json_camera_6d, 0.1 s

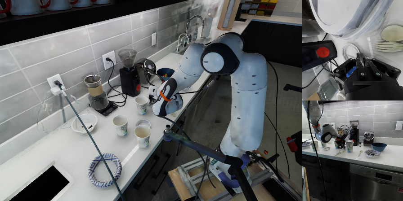R -1 23 1114, -35 31 88, 48 87 -12, 9. Camera 743, 0 -77 -64
{"arm": {"position": [-0.001, 0.023, 1.114], "rotation": [0.809, -0.377, 0.451, 0.475, 0.871, -0.122], "gripper": 0.009}}

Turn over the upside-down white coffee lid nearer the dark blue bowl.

{"arm": {"position": [-0.006, -0.003, 1.099], "rotation": [0.854, -0.217, 0.473, 0.399, 0.857, -0.327], "gripper": 0.000}}
